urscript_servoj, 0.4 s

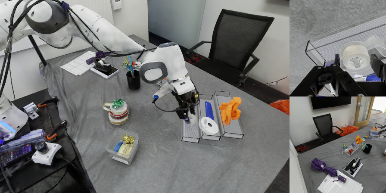R joints 0 73 -45 -71 39 146 29, 676 -462 63, 12 -40 -91, 95 31 -1, 57. Camera 255 -730 624, 41 62 -67, 81 -58 -4
servoj([-0.0076, 1.2789, -0.7869, -1.2345, 0.6841, 2.5443, 0.4993])
rq_move(91)

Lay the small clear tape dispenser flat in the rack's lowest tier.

servoj([-0.0415, 1.3275, -0.7686, -1.1699, 0.6905, 2.5623, 0.5094])
rq_move(206)
